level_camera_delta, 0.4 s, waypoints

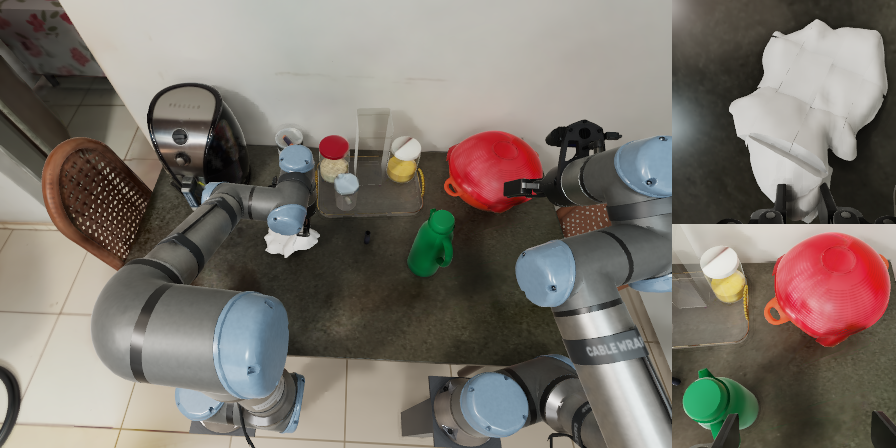R 400 608 444, 2 87 50, 100 0 -4, 88. L -88 918 540, 0 100 1, 8 -1 100, 25. Camera 1035, 0 85 52, 100 0 0

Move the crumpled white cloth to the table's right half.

L657489376499576500475
